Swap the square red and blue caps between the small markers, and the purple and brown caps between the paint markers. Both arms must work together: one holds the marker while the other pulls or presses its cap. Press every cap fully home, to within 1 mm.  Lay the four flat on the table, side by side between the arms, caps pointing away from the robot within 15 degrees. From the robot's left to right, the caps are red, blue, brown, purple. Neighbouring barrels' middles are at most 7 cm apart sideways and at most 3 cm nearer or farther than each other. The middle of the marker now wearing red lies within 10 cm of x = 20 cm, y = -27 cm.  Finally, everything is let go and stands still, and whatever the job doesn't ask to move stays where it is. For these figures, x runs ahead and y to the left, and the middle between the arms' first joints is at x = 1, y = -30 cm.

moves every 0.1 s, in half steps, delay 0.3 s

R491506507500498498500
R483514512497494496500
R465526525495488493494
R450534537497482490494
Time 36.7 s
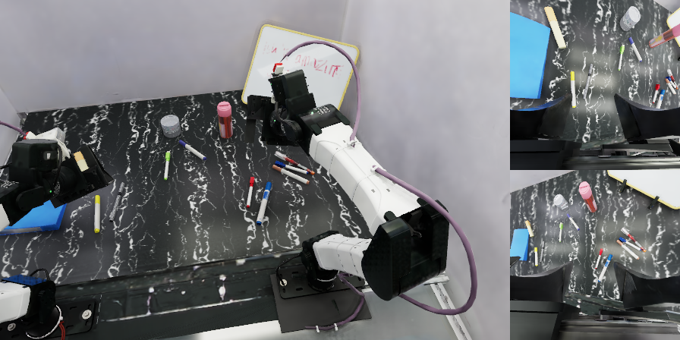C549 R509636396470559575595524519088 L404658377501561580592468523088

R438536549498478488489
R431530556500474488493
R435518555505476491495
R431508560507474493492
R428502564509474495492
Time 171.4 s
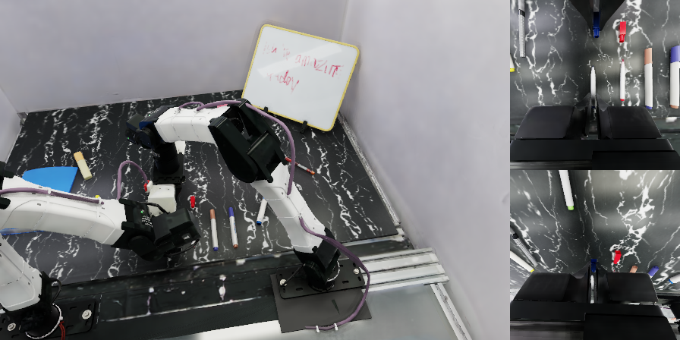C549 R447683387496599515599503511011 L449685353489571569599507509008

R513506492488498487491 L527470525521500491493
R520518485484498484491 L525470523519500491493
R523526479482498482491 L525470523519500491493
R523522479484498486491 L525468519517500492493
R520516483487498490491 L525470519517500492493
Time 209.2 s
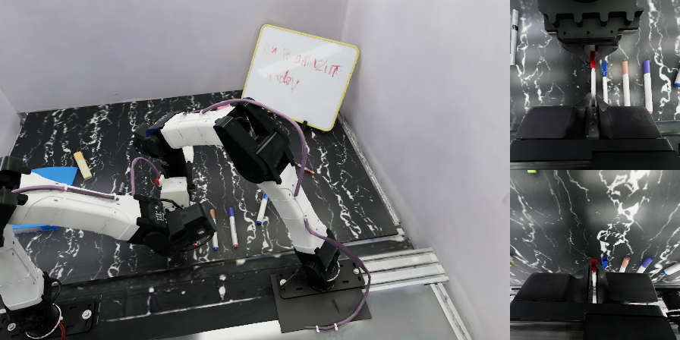C549 R455684379500600509599499513011 L458681358491565575599502510008

R503502496
R503502496
R503502496
R503502496
R503500496
R501500496
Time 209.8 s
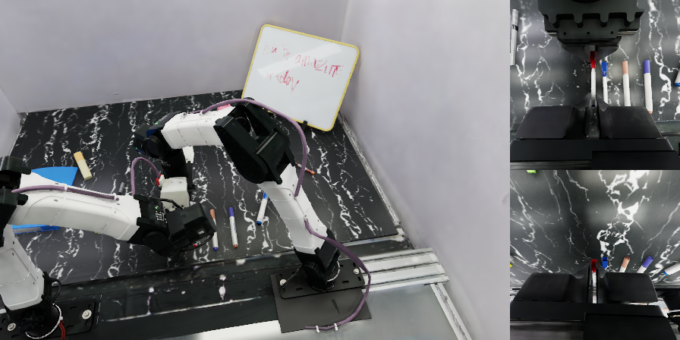C549 R455684379500600510599499512011 L458681358491565575599502510008

R501500496
R501500496
R501500496
R501500496
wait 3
R503500492 L498500502
R502500488
R503500477496500499491 L499500506
R504500469494500499491 L499500510502500502493
R503500463492500499491 L496498517504500501493
R504498455488498500491 L495498525508500501493
R505502449486498498491 L496496529510500501493
R505508443483498496491 L497496535510498499493
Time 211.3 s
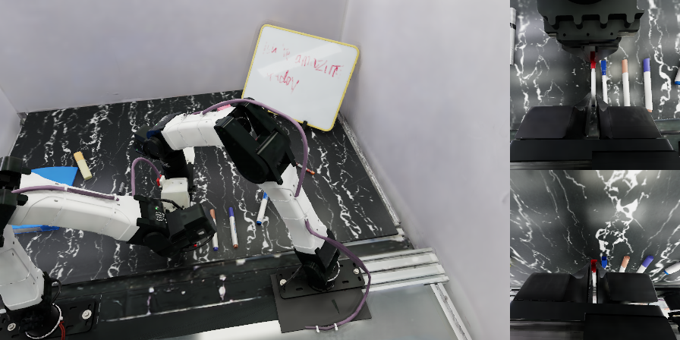C549 R455684378501600510599498511011 L458682358491566575600502509008

R503498443481496496491 L494496533510496499493
R503484443481496496491 L496494533512494496493
R503484445482494498491 L497492535512492496493
R503484445482494498491 L497492535511492494493
R503494445482494498491 L495492535511492494493
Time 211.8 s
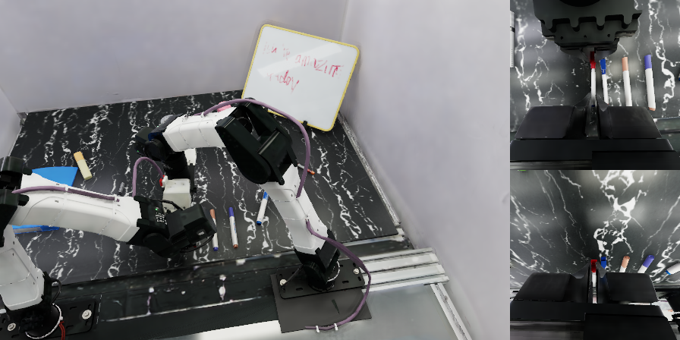C549 R456685378501599511600498509011 L458682358492566574600505506008

R503506445482494498491 L495492535511492494493
R503508443482494498491 L496492531512492496493
R502508441479494497491 L498492529512492496493
R504496441479494497491 L498490529512492496493
R505484443479494495491 L498488529511492494493
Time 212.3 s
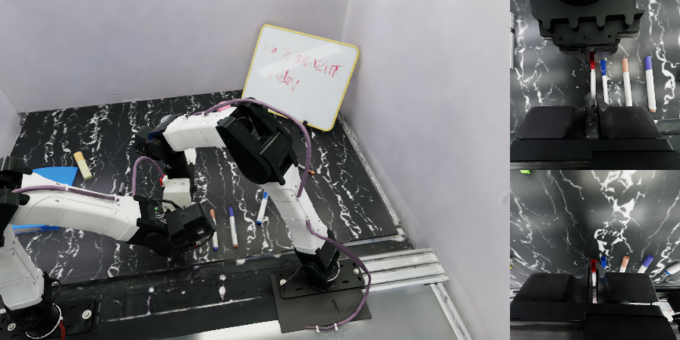C549 R456685379500599512600499509011 L458682358492566575600505506008

R504488451481494496491 L499488522509492495493
R503492459483494496491 L498488516507492495493
R501494464483494496491 L500488512507492495493
R501494464483494496491 L500488512507494495493
R500494470486494498491 L499488508505494495493
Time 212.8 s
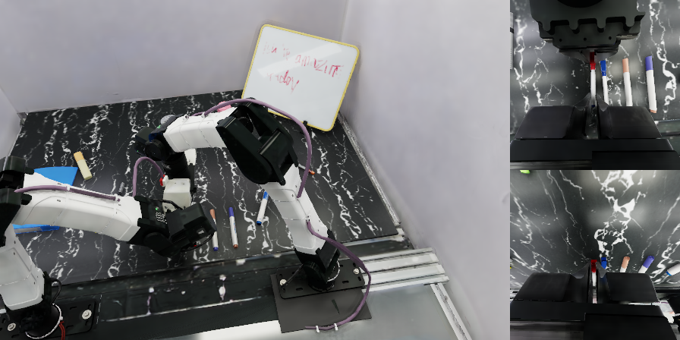C549 R456685379500599513600499509011 L458683359492566575600505506008

R499496474488494498491 L499488504503494496493
R499496480490494497491 L500488500503494496493
R498496486492494497491 L499488496501494496493
R498496486492494497491 L499488496501494496493
R498496486492494497491 L499488496
R498498484490494497491 L499490496
R500498484490496497491 L499490494
R500498484490496497491 L499490494
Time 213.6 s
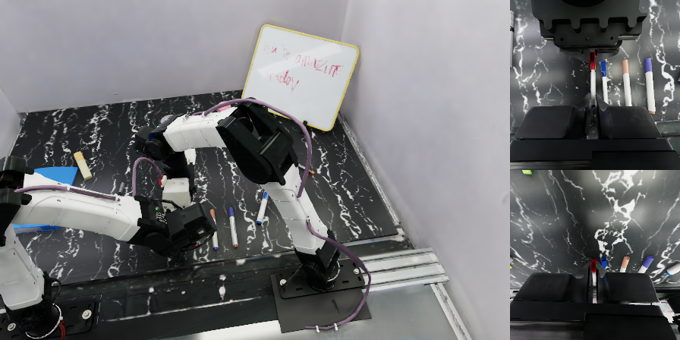C549 R455684379500599513600499510011 L458683359492566575600503508008

R500498484490496497491 L499490494
R500500484490496497491 L499492494
R502504484490496497491 L499496494
R502508484492498497491 L499498494
R500508488494498499491 L499500494
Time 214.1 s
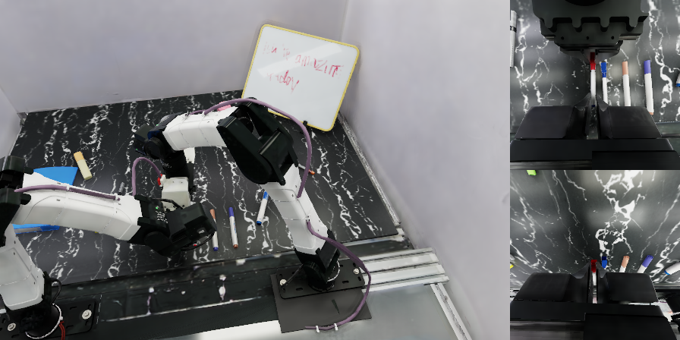C549 R455683379500599513599499511011 L458682359491565575600503510008

R501506494 L501500496
R501506496
R502506498
R504506497
R502504500
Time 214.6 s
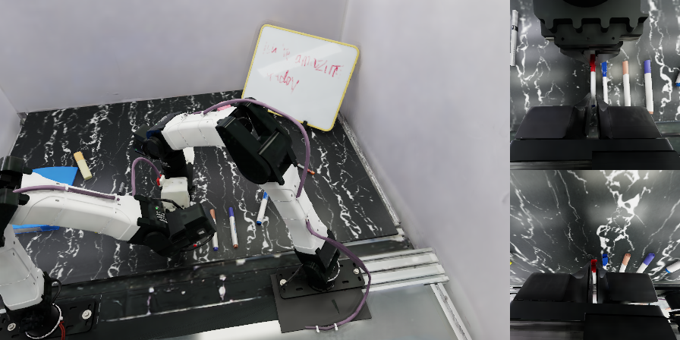C549 R455683377500600509599499512011 L458682358491565575599503510008

R502504500
R502504500
hold
hold
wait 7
L500498502
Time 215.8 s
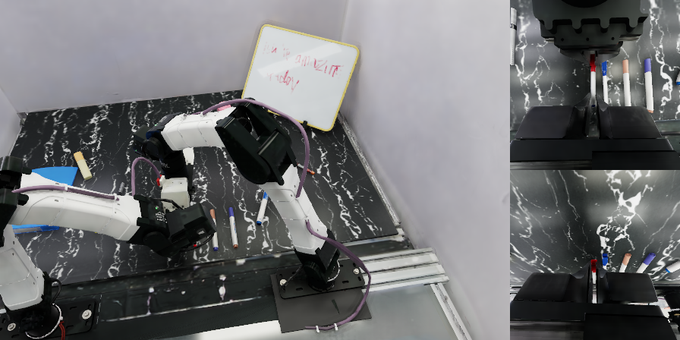C549 R455684377500600509599499512011 L458682358491566575600503509008

L499496504
R500500502500500500525 L499496504
R500500502500500500525 L499496504
R501500504500500500522 L499496504
R494498519506502501500
R493498527508504503500 L498504498
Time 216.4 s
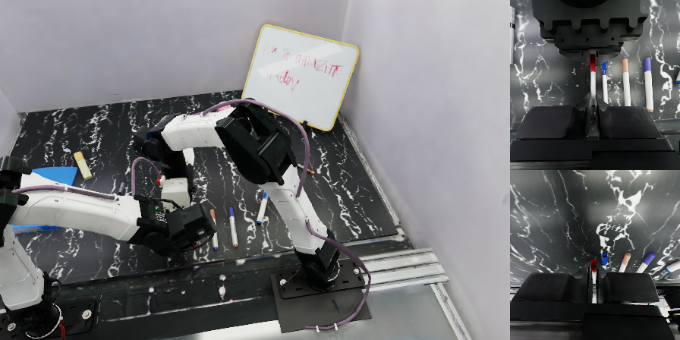C549 R456684375501600507599498513022 L458682358491566575600502509008

R493498525508504503500 L497506496
R491496523509502505500 L497506496
R489490538509502505500 L497504496
R488488548509502505500 L497504496
R487482566506502503500 L497504496
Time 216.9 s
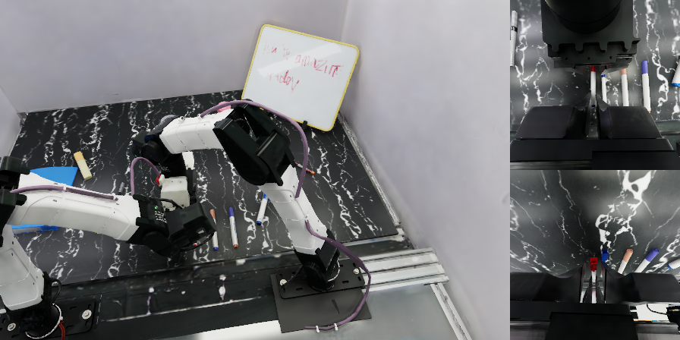C549 R456685373502600504599497514034 L458681359492565576600501510008

R489480572 L497504496
R495484553 L497504496
R503486538 L487506490498498502493
R508488527499496496500 L478508483498494502493
R505488520 L471512478498492502493
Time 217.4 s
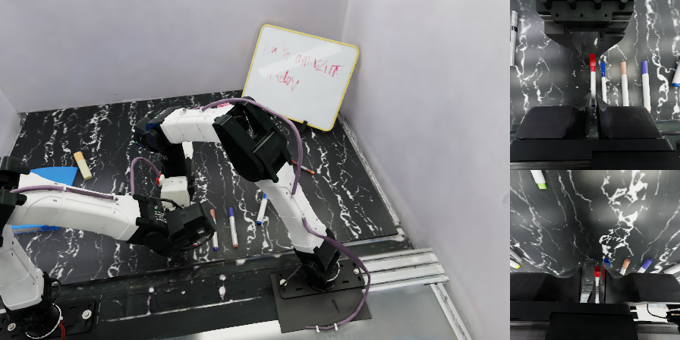C549 R453683385498600508599501511034 L458681359492565576600502510008

R506490513 L467516476498490500493
R507492505 L471516476500492500493
R506494499 L480516483502494498493
R502494500 L490518487
R502494500 L497518490
